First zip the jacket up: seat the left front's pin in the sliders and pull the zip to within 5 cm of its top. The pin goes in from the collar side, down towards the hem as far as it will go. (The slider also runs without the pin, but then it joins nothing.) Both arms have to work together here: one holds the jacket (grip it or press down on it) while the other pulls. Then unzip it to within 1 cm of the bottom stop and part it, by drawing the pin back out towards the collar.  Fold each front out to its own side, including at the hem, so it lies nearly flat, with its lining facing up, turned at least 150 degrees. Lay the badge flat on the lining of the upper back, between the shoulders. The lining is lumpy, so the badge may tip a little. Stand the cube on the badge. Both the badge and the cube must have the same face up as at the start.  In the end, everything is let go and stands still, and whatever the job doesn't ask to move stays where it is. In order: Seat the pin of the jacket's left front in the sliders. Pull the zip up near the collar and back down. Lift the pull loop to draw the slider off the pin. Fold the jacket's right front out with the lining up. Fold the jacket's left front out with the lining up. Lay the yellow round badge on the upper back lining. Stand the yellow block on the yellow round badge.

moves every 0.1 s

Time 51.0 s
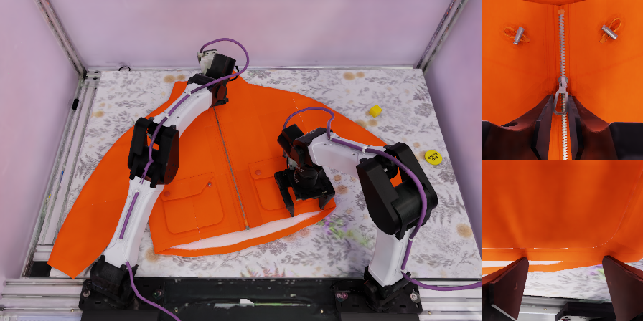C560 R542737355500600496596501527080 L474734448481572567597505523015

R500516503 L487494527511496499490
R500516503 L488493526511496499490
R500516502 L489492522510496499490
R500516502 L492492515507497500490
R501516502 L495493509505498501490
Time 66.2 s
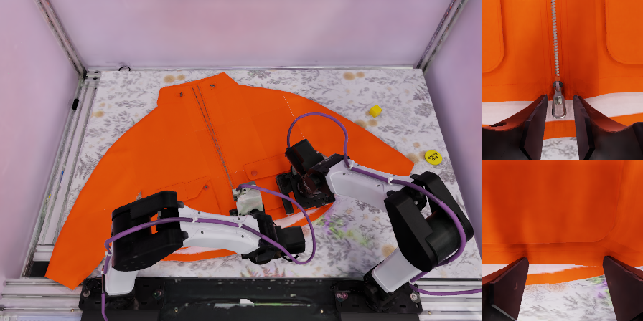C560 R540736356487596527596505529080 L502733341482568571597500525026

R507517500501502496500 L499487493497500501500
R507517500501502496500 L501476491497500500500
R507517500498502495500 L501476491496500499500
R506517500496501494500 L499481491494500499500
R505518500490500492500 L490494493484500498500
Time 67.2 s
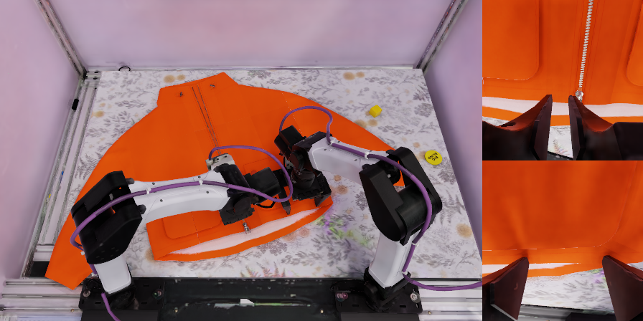C560 R540737356498600504596500528080 L492726347486592536593499538008

R501519497492496497500 L488524479455508486484
R501519497495497499500 L493522477462509487500
R501519497497497500500 L499523474473510492500
R501519497497497500500 L501524475480509496500
R501519497497497500500 L502524477486508498500
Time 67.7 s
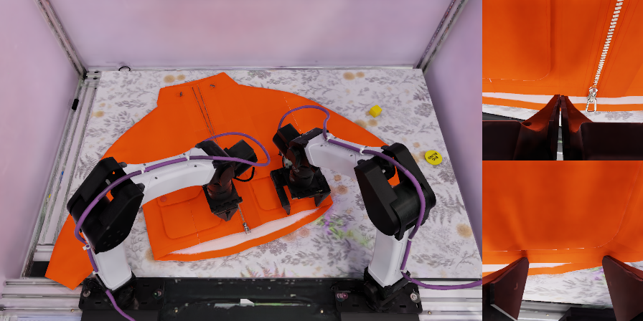C560 R540737356500600501596500529080 L489729346498600507593500536000

R501519497497497500500 L501525482490506498500
R501519497497497500500 L500529485492505499500
R501518498497497500500 L500533486492504499500
R501518498497497500500 L501530488493504499500
R501519497497497500500 L501525488493504499500
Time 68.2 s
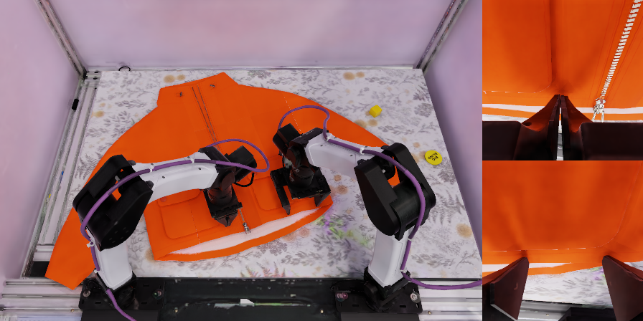C560 R540737356500600500596500529080 L489735344498600504594501534000

R501518498497497500500 L500518492494503499500
R501519497497497500500 L499515494494503499500
R501518498497497500500 L496514499493503499500
R501518497497497500500 L494514504493503500500
R501518498497497500500 L493513508493503499500
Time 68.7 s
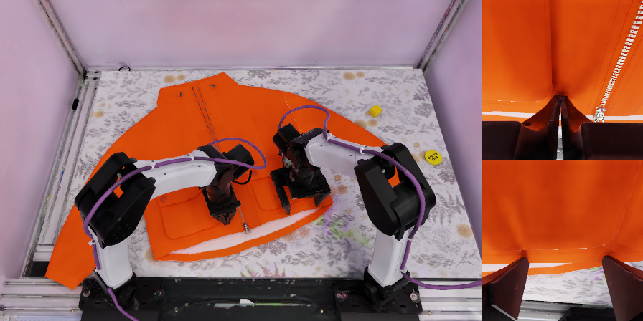C560 R540737356500600500596500529080 L488736346499600503594500534000

R501519497497497499500 L495511512494504499500
R501519497497497499500 L495511512495504500500
R501518498497497500500 L495511511495504500500
R501518498497497500500 L497511506496504500500
R501518498497497500500 L498511502496504500500
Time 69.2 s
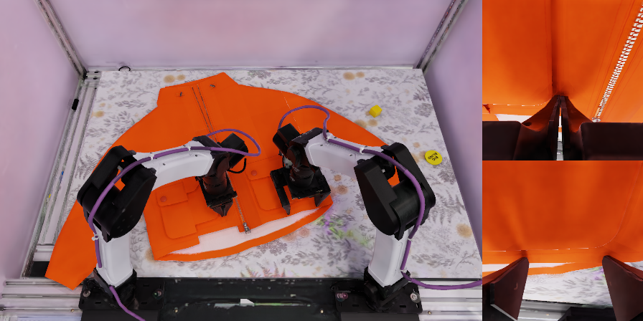C560 R540737356500600500596500529080 L486736352500600502594500534000

R501518498498497500500 L500511499496504500500
R501518498498497499500 L501511497496504500500
R501518498498497499500 L501511497496503500500
R501518498498497500500 L501511497496503500500
R501518498498497500500 L501511497496503500500
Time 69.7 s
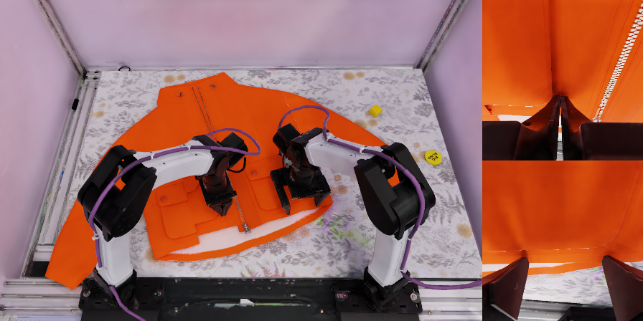C560 R540737356500600500596500529080 L485736352500600501594500533000

R501518498498497500500 L501511497496503500500
R501519498498497499500 L500510497497502500500
R501518498498497499500 L500510497
R501518498498497499500 L500510497
R501518498498497500500 L500510497
